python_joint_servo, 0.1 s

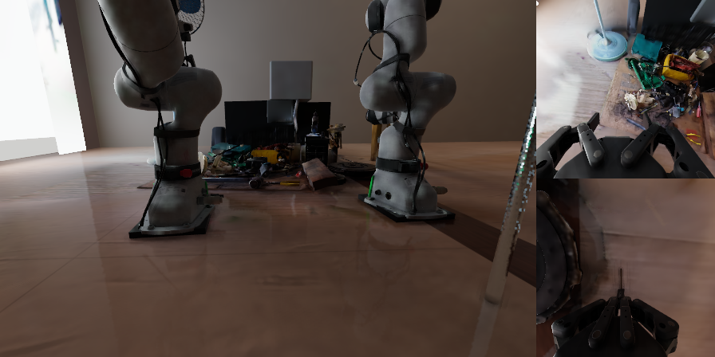R joints -10 17 -24 -142 12 156 -45, 375 -610 15, -3 -2 -100, 0 -100 2, 3. L joints 3 -64 8 -159 4 124 7, 351 391 399, 51 0 -86, 1 -100 0, 90. Camera -664 160 245, 97 -12 -23, -12 -99 0
right.servo_j([-0.175, 0.289, -0.423, -2.481, 0.212, 2.715, -0.784])
right.gripper.move(0.003)
left.servo_j([0.058, -1.122, 0.140, -2.769, 0.065, 2.168, 0.114])
left.gripper.move(0.090)

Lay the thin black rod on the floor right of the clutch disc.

right.servo_j([-0.213, 0.305, -0.386, -2.477, 0.271, 2.732, -0.839])
right.gripper.move(0.000)
